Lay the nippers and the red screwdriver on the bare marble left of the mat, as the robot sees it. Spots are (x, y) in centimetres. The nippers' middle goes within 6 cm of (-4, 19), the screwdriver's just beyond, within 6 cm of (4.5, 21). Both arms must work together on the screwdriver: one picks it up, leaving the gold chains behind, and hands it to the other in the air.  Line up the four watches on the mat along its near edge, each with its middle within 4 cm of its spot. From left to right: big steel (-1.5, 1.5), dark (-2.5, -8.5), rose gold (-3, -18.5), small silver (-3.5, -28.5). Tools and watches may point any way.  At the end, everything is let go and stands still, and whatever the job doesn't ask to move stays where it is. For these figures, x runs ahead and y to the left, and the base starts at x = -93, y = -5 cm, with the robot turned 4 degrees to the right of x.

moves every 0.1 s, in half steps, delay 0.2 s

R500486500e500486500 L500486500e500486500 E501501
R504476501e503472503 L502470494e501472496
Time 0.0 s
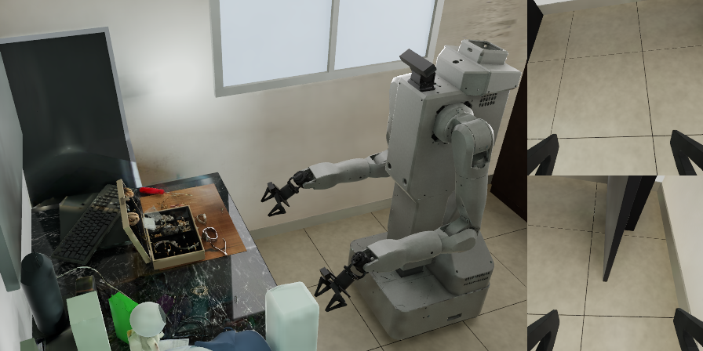C535 R503881736423561482466485593090e648852779 L554887599430562465467515593089e693852659 E500533

R504464501e503460503 L503458492e502460494
R503456503e501454503 L502454494e501454496
R503456503e503454503 L501454496e501454496
R503456503e501454503 L501454496e501454498
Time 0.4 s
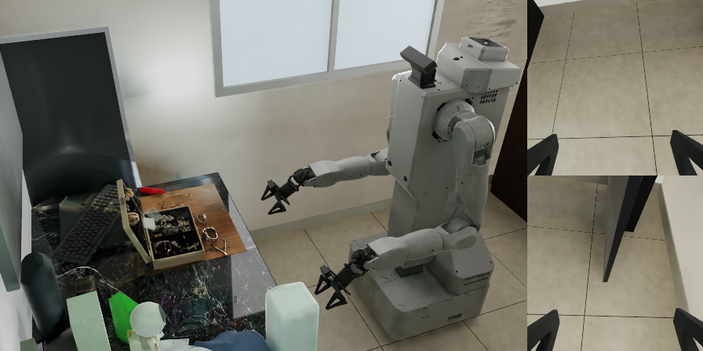C535 R503876735423561482466485593090e648848779 L554883599430562465467515593089e693848659 E500533

R501454503e501454503 L501454496e501454498
R501454503e501454503 L501452496e501454498
R501454503e501454503 L501452496e501454496
R501454503e501454503 L502452494e501454496
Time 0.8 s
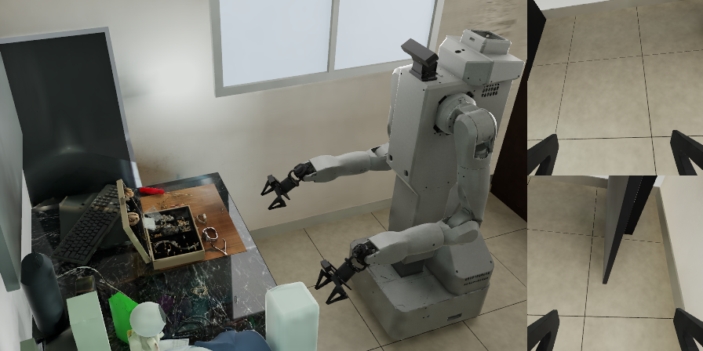C535 R503869735423561482466485593090e648841779 L554876599430562465467515593089e693841659 E500533

R502456501e501454503 L502452494e501454496
R502454501e502454501 L501452496e501454498
R499454502e500454500 L501452496e501454498
R500454500e500454500 L501452496e501452496
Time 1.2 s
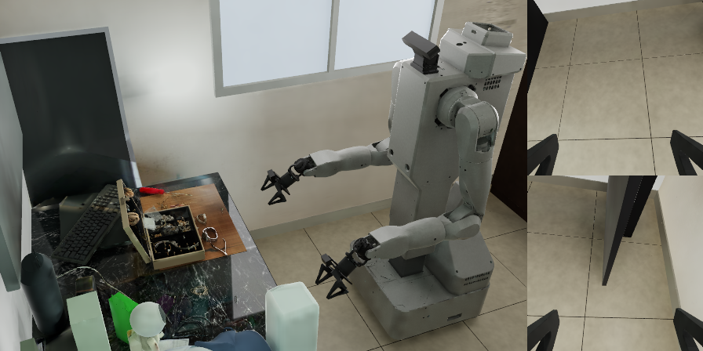C535 R503862735423561482466485593090e648834779 L554869599430562465467515593089e693834659 E500533

R500454500e500454500 L501452496e501452496
R502454501e502454501 L501454496e501454496
R502454501e499454502 L502454494e501454498
R499454502e499454502 L502454494e501454496
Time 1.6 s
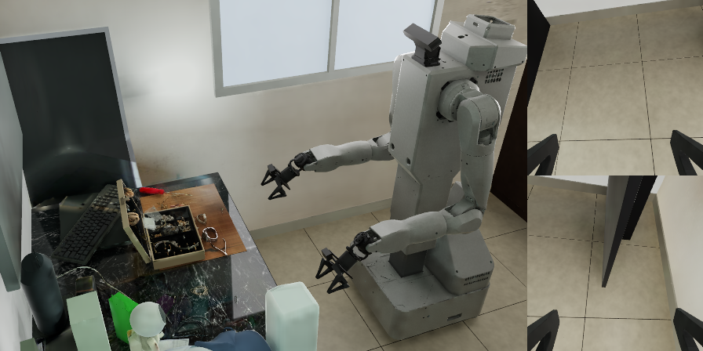C535 R503855735423561482466485593090e648827779 L554861599430562465467515593089e693827659 E500533

R499452502e500454500 L501454496e501454496
R500452500e500454500 L501454496e501454496
R500454500e500454500 L501452496e501454498
R500452500e499454502 L501452496e501454498
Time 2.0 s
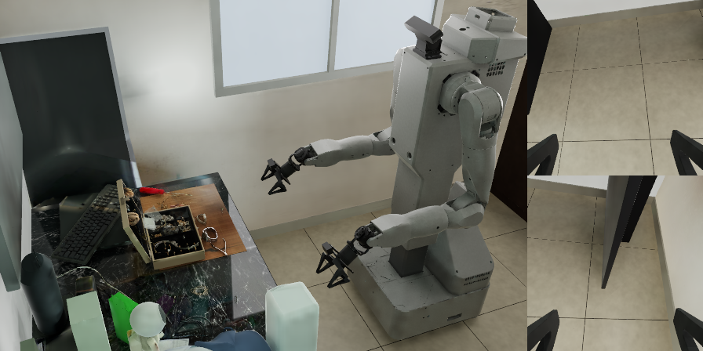C535 R503848735423561482466485593090e648820779 L554855599430562465467515593089e693820659 E500533

R500452500e500454500 L501454496e501454498
R500452500e500454500 L501452496e501454498
R500454500e500452500 L501452498e501452498
R499454502e499452502 L501454498e501452498
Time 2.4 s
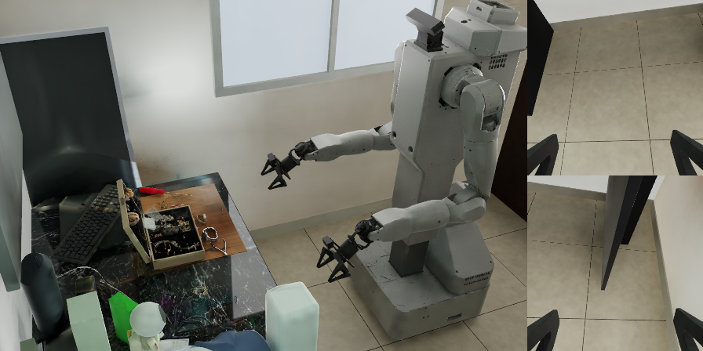C535 R503841735423561482466485593090e648813779 L554848599430562465467515593089e693813659 E500533

R499454502e500454500 L501454498e501454498
R500454500e500454500 L501454496e501454498
R500454500e500454500 L501454496e501454498
R500454500e499454502 L501454498e501454498
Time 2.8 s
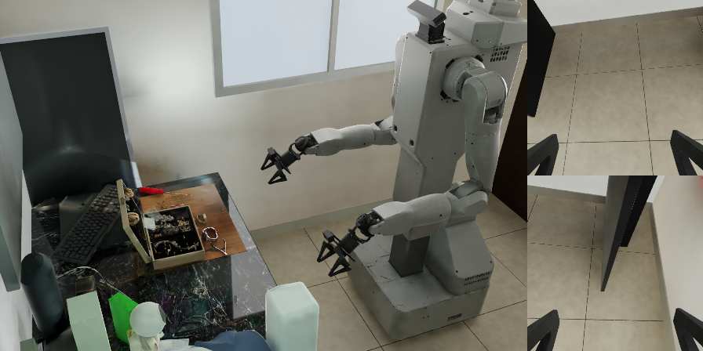C535 R503834735423561482466485593090e648806779 L554840599430562465467515593089e693806659 E500533

R500454500e500454500 L501454498e501454498
R501454503e502454501 L501452498e501454498
R502454501e502454501 L501452498e501454498
R500454500e500454500 L501454498e501454498
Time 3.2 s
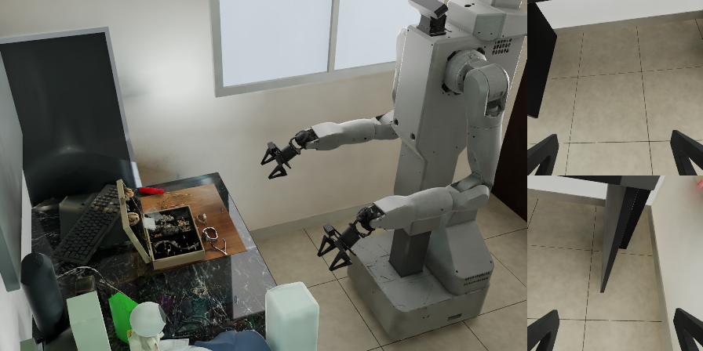C535 R503827735423561482466485593090e648799779 L554833599430562465467515593089e693799659 E500533

R500454500e500454500 L501454496e501454498
R500454500e499454502 L501454496e501454498
R500454500e499454502 L501454498e501454498
R499454502e500454500 L501454498e501454498
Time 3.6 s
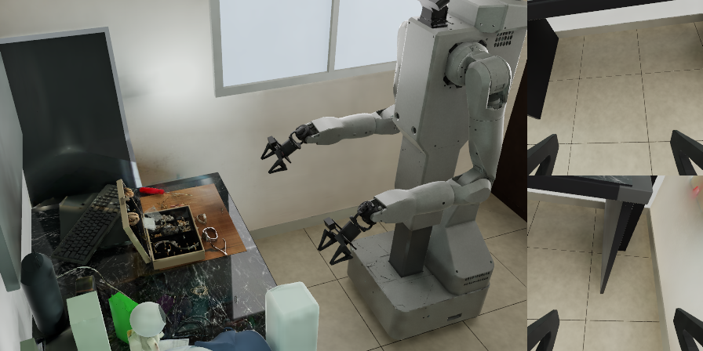C535 R503820735423561482466485593090e648792779 L554826599430562465467515593089e693792659 E500533

R500454500e500454500 L501452496e501454498
R502454501e502454501 L501454496e501454498
R500454500e499454502 L501454498e501454498
R500454500e500454500 L501454498e501454498
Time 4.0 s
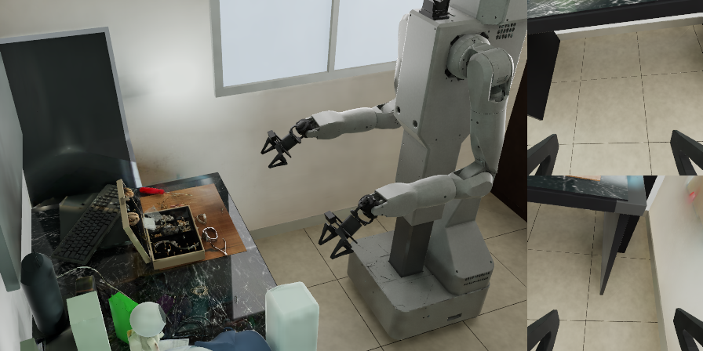C535 R503813735423561482466485593090e648785779 L554820599430562465467515593089e693785659 E500533

R499454502e500454500 L501454498e501454498
R502454501e502454501 L501452496e501454498
R500454500e499454502 L501454496e501454498
R500454500e500454500 L501454498e501454498
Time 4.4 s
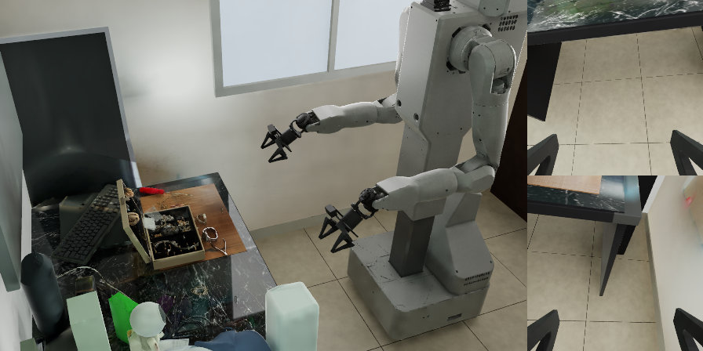C535 R503806735423561482466485593090e648778779 L554813599430562465467515593089e693778659 E500533

R499454502e500454500 L501454498e501454498
R500454500e500454500 L501454498e501454498
R500454500e499454502 L501454498e500454500
R499454502e499454502 L501452498e500454500
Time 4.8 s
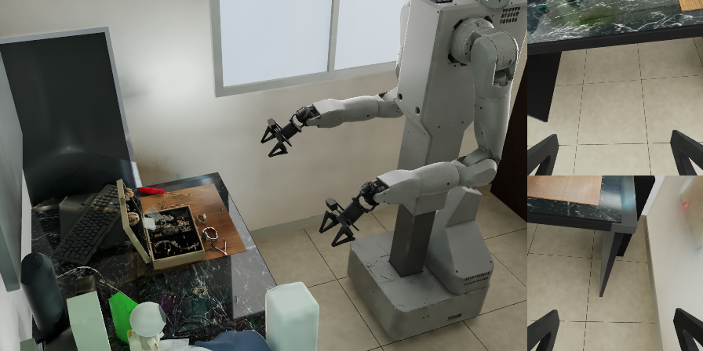C535 R503799735423561482466485593090e648771779 L554806599430562465467515593089e693771659 E500533

R501454503e502454501 L500454500e500452500
R502454501e502454501 L501454498e501452498
R500454500e500454500 L501454498e501454498
R500454500e500454500 L501454498e500454500
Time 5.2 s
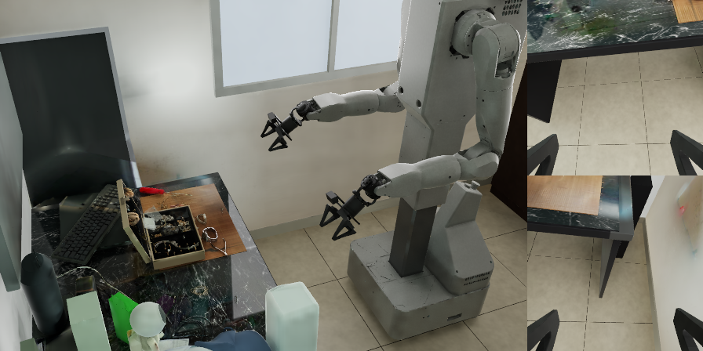C535 R503792735423561482466485593090e648764779 L554798599430562465467515593089e693764659 E500533

R500454500e500454500 L500454500e500454500
R500454500e500454500 L500454500e500454500
R499454502e499454502 L500452500e501454498
R499466502e499466502 L501466498e501466498
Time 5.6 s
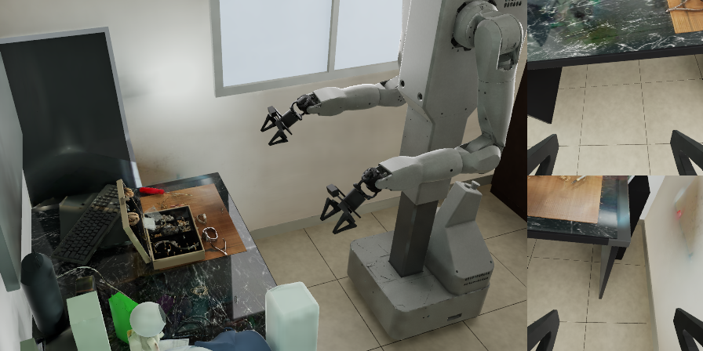C535 R503785735423561482466485593090e648758779 L554791599430562465467515593089e693758659 E500533

R502480501e502480501 L501480498e500480500
R502492501e502490501 L501492498e500490500
Re500494500 L500496500e500494500
Re500494500 Le500494500
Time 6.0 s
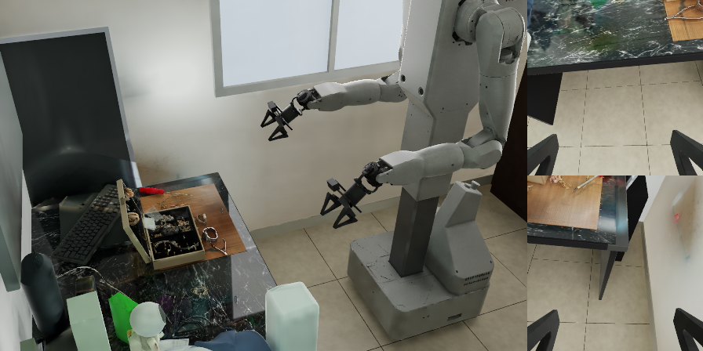C535 R503781735423561482466485593090e648754779 L554787599430562465467515593089e693754659 E500533

Re500494500 Le500494500
hold
hold
hold
R500496500
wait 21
B505501501
B510501501
B515501500
B519501500
R498496499 B520502500
B520502500
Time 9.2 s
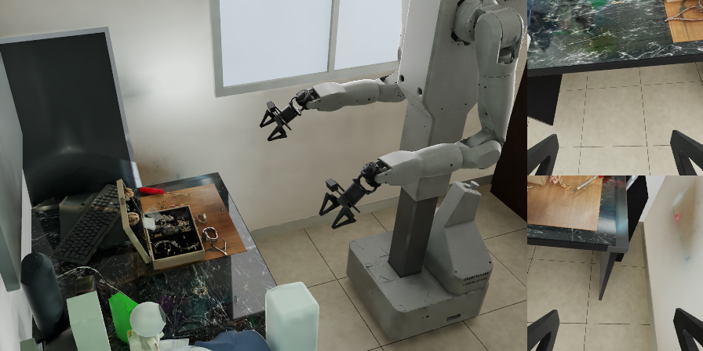C535 R501782735423561482466485593090e646754778 L552787598430562465467515593089e691754658 E500533

B520502500
B520502500
B520502500
B520502500
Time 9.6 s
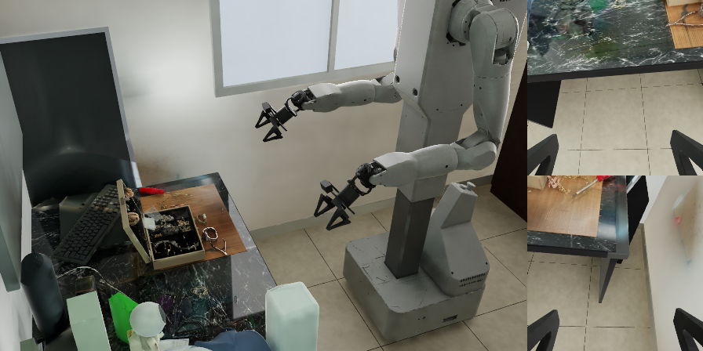C535 R496782733423561482466485593090e641754776 L547787596430562465467515593089e686754656 E500533

B520502500
B520502500
B520502500
B520502500
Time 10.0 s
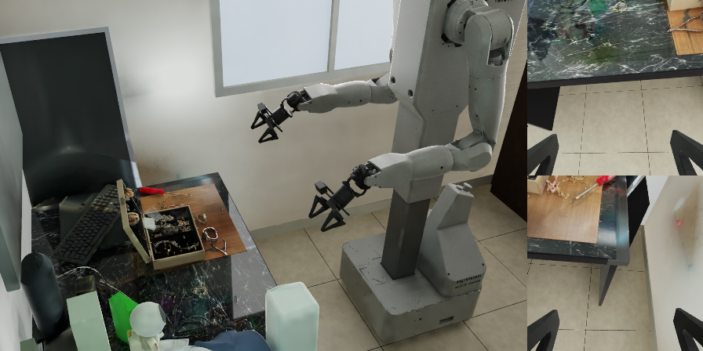C535 R491782731423561482466485593090e637754774 L543787594430562465467515593089e682754654 E500533

B520502500
B520502500
B520502500
B519502500
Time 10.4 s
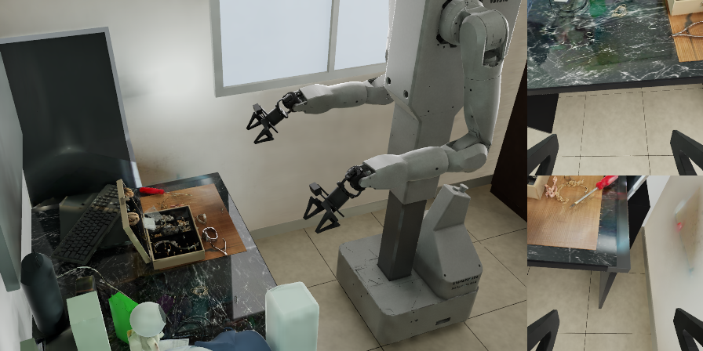C535 R487782729423561482466485593090e632754773 L538787592430562465467515593089e677754652 E500533

B519502500
B519502500
B520502500
L500496500 B520502500
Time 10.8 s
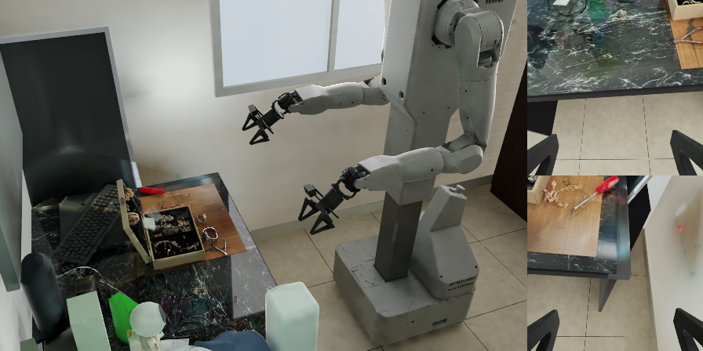C535 R482782727423561482466485593090e627754770 L533787590430562465467515593089e672754650 E500533

L500496500 B520502500
B520502500
B520502500
B520502500
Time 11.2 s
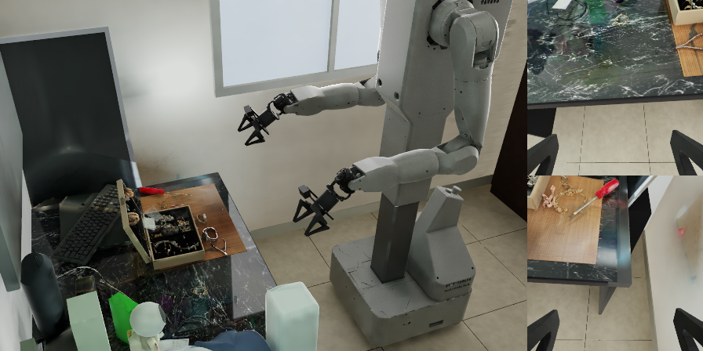C535 R477782725423561482466485593090e623754769 L529787589430562465467515593089e667754649 E500533

B520503500
B520503500
B520503500
B520502500
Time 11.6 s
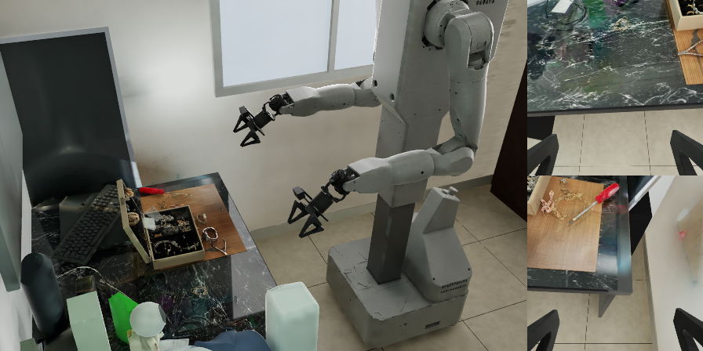C535 R473782723423561482466485593090e618754767 L524787587430562465467515593089e663754647 E500533

B520502500
B520502500
B520502500
B520502500
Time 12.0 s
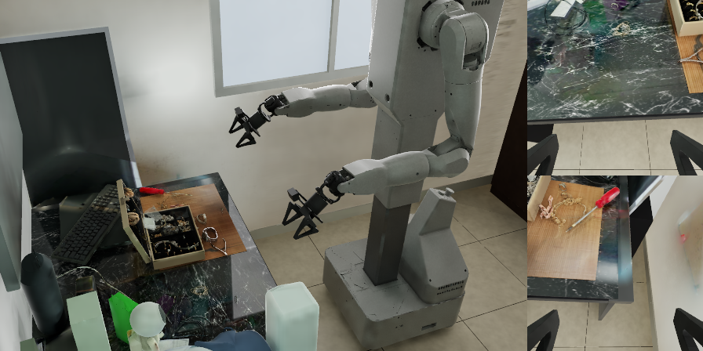C535 R469782722423561482466485593090e614754765 L520787585430562465467515593089e659754645 E500533

B520502500
B520502500
R500496500 L500496500 B520502500
B520502500
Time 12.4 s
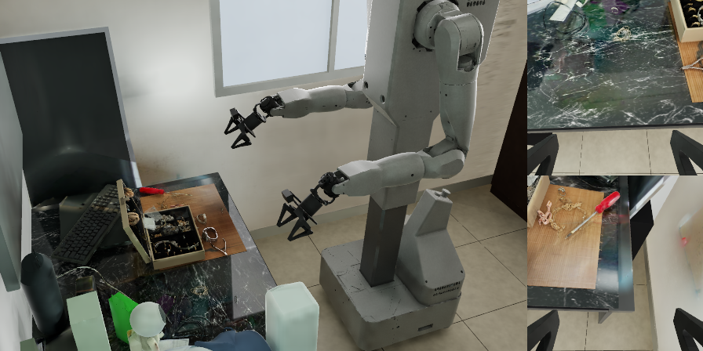C535 R464782720423561482466485593090e610754763 L516787583430562465467515593089e654754643 E500533

B520502500
B520502500
B520502500
L501496498 B520502500
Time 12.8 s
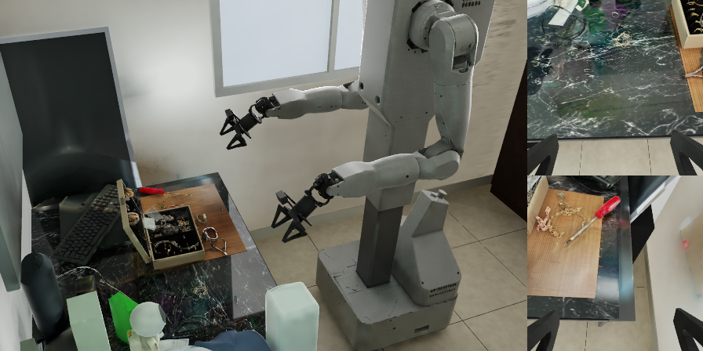C535 R459782718423561482466485593090e604754761 L510787581430562465467515593089e649754641 E500533

B520502500
B520502500
B520502500
B520502500
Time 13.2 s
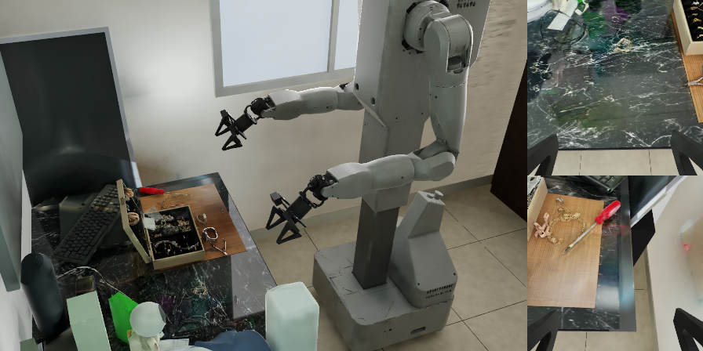C535 R455782716423561482466485593090e600754759 L506787579430562465467515593089e645754639 E500533

B520502500
B520502500
B519502500
B519502500
